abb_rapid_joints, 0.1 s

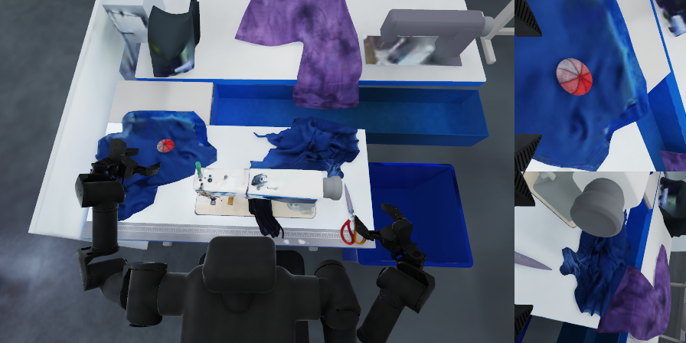R joints 42 -8 -62 -141 -14 40 69, 273 -442 148, 75 33 -58, 40 -92 0, 108. L joints -6 44 14 -110 -1 64 -64, 497 401 108, 54 -34 -77, -53 -85 0, 108. Camera 68 -50 1209, 31 1 -95, 0 -100 -1
T_ROB_R: MoveAbsJ [41.7,-8.0,-61.7,-140.8,-14.0,39.8,69.3], vmax, fine, tool0;
T_ROB_R: g_MoveTo 107.8;
T_ROB_L: MoveAbsJ [-6.4,44.3,14.1,-110.4,-0.9,63.9,-63.8], vmax, fine, tool0;
T_ROB_L: g_MoveTo 107.8;

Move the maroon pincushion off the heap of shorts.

T_ROB_L: MoveAbsJ [-11.5,45.7,8.9,-106.9,-1.1,64.1,-63.9], vmax, fine, tool0;
